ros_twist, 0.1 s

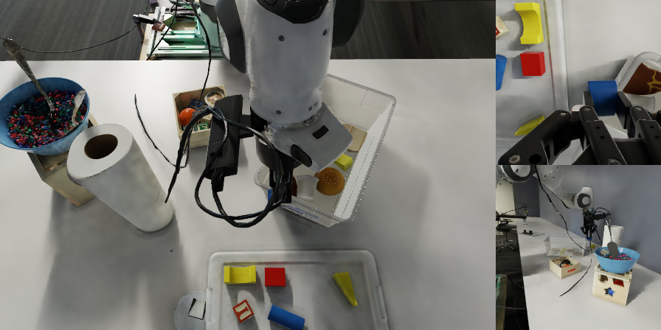R 695 156 157, 14 3 -99, -99 3 -14, 28. Camera 918 110 670, -48 -2 -88, -1 100 -1

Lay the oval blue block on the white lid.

twist: {linear: {x: 0.072, y: 0.045, z: -0.026}, angular: {x: -0.02, y: -0.07, z: 0.06}}
gripper: {position: 0.000}
